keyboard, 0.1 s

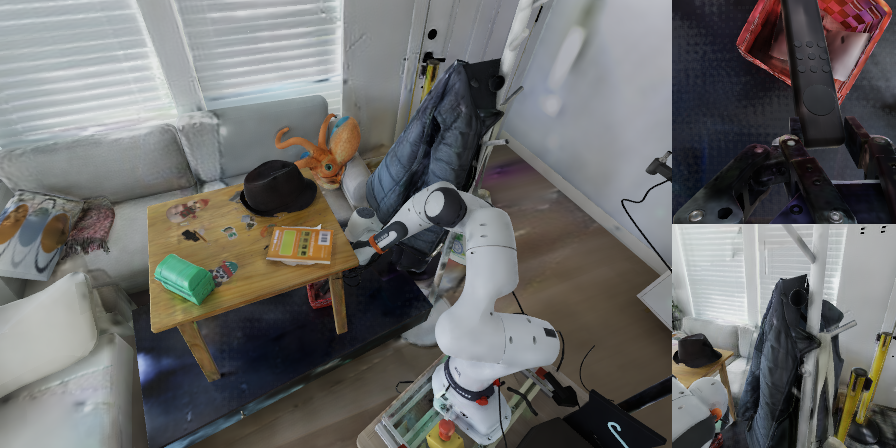R 22 1219 858, -26 97 -1, -70 -18 69, 36. Camera 1400, 0 74 67, 100 0 0

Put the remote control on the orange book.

> x36
